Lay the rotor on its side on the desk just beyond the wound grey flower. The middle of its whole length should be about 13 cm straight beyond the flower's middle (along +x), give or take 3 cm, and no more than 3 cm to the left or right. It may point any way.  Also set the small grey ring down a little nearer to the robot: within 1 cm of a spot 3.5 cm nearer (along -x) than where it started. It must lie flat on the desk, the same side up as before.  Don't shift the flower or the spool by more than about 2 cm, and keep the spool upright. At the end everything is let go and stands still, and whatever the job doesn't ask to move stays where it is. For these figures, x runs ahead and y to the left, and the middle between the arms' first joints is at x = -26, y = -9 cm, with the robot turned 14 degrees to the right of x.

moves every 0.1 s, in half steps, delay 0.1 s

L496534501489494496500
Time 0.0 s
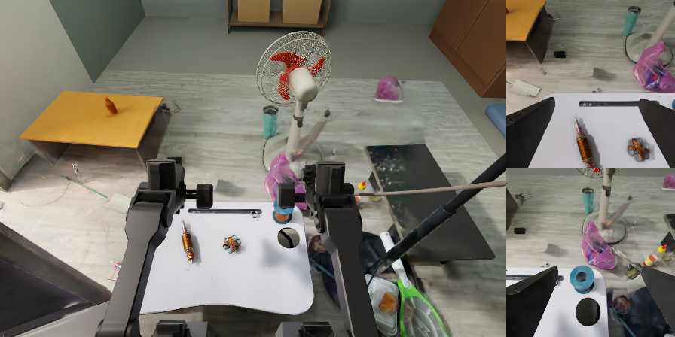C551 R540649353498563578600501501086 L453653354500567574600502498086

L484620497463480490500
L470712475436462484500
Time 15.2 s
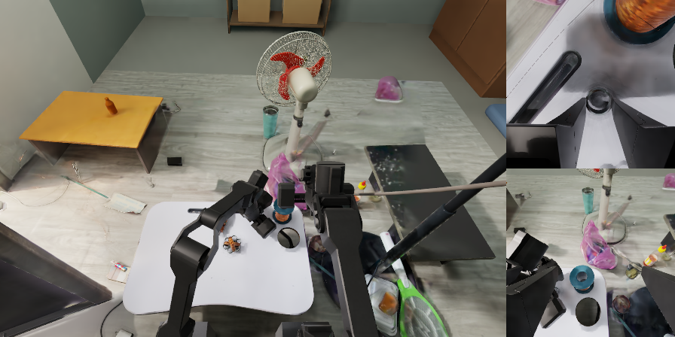C551 R540649353498563578600501501086 L506717361517598514564500424022

L501506498
L500506500
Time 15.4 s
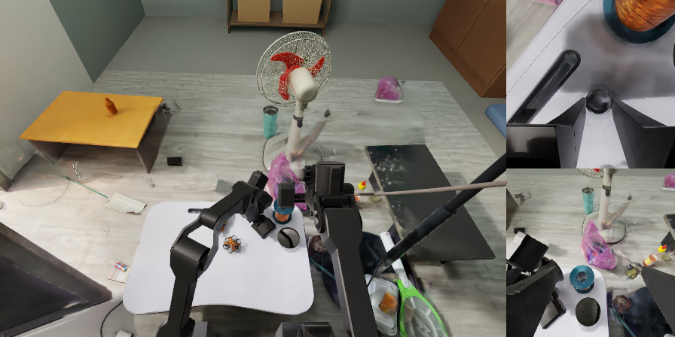C551 R540649353498563578600501501086 L506718360517597514564500424022

hold
hold
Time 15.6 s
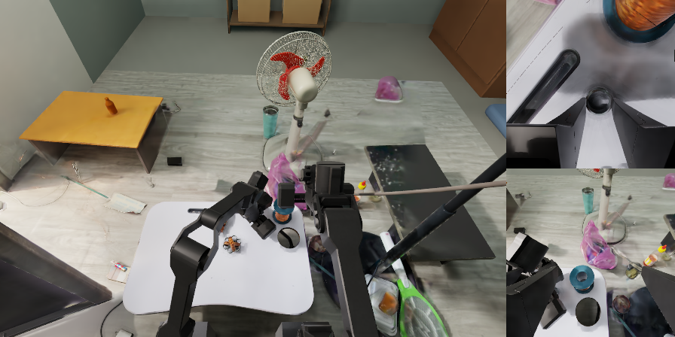C551 R540649353498563578600501501086 L506718361517597514564500424021

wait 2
L500500500500500500530
L500500500500500500530
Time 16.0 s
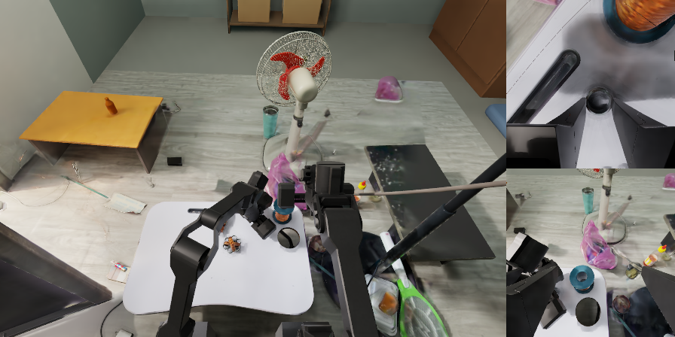C551 R540649353498563578600501501086 L506718360517597514564500424023

L500500500500500500526
L500498500500500500505
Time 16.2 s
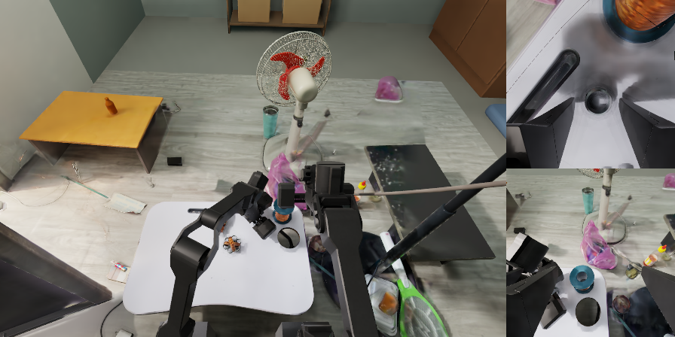C551 R540649353498563578600501501086 L506718360517597514564500424052

L500484500
L500472500
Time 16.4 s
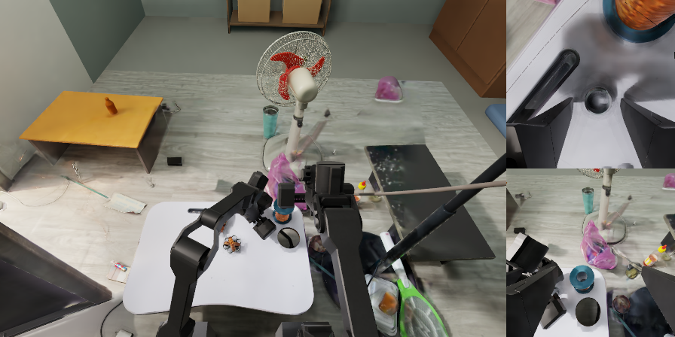C551 R540649353498563578600501501086 L506718360517598514564499424049

L493442496
L487420489
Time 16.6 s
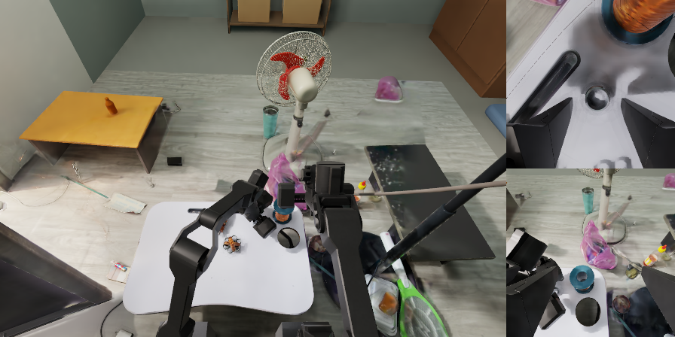C551 R540649353498563578600501501086 L505711360517598514565500424049

L485408489
L484410486
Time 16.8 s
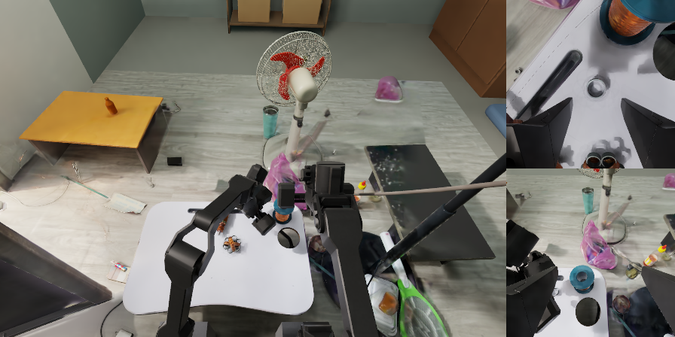C551 R540649353498563578600501501086 L504702359517598514565500424049

L490444492
L496478499
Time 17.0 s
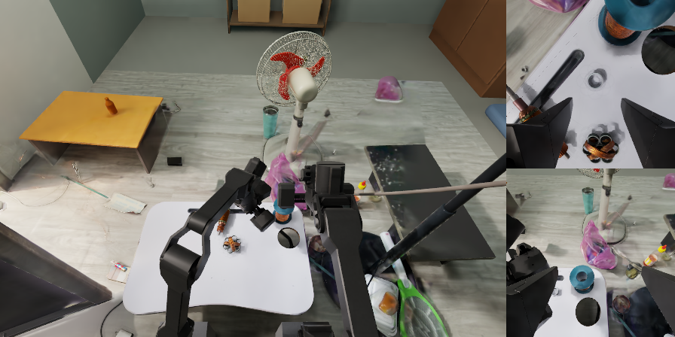C551 R540649353498563578600501501086 L503697358517597514565500424049

hold
hold
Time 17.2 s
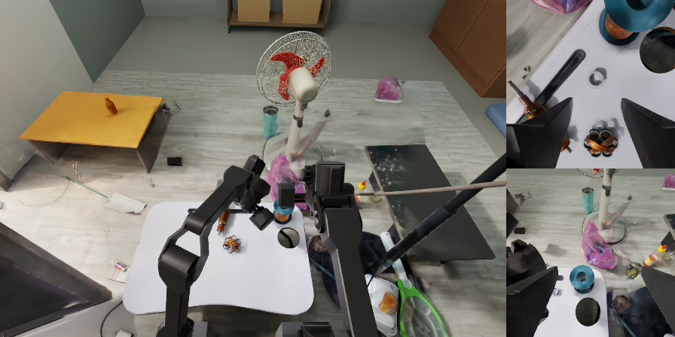C551 R540649353498563578600501501086 L503697358517597514565500424049

hold
hold
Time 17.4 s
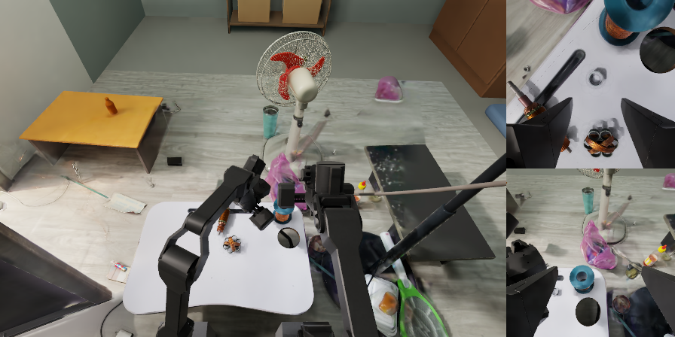C551 R540649353498563578600501501086 L503697358517597514565500424049

hold
hold
